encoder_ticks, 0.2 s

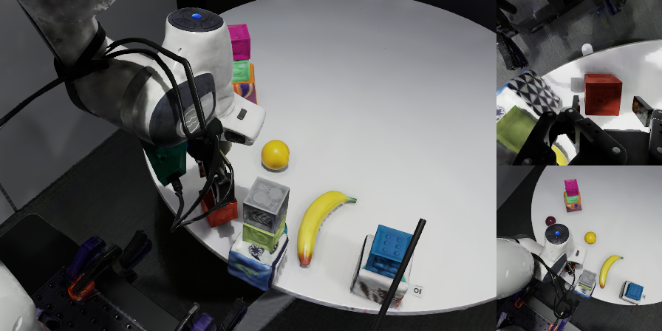R joints 1 7 -1 -156 -1 163 31, 397 4 80, 0 0 -100, 49 87 0, 73. Camera 17 -341 754, 53 37 -77, 58 -82 0
2064,2125,2039,269,2041,3907,2398,73

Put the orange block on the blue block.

2063,2160,2039,279,2041,3930,2392,73
